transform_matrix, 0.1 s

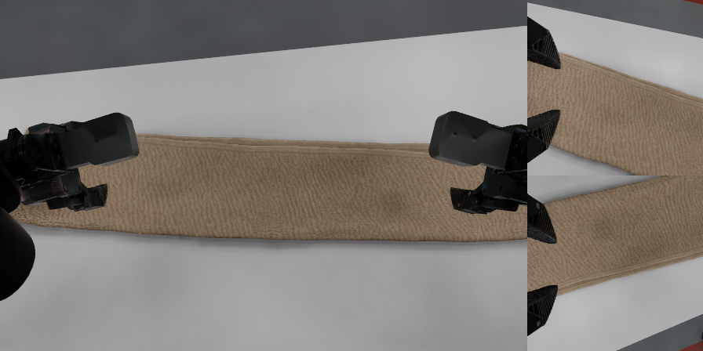R 513 -331 103, 48 11 -87, 83 -36 41, 50. L 581 157 97, 46 -21 -86, -89 -15 -43, 50. Camera 135 -18 841, 48 -6 -88, -12 -99 0
right matrix: 0.270 0.834 0.481 0.513 0.924 -0.364 0.113 -0.331 0.270 0.414 -0.869 0.103; gripper: 0.050
left matrix: 0.040 -0.888 0.458 0.581 -0.965 -0.153 -0.212 0.157 0.259 -0.433 -0.863 0.097; gripper: 0.050

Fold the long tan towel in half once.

right matrix: 0.250 0.858 0.448 0.518 0.945 -0.317 0.081 -0.334 0.212 0.403 -0.890 0.102; gripper: 0.048
left matrix: -0.001 -0.902 0.432 0.587 -0.980 -0.085 -0.182 0.153 0.201 -0.423 -0.884 0.098; gripper: 0.048
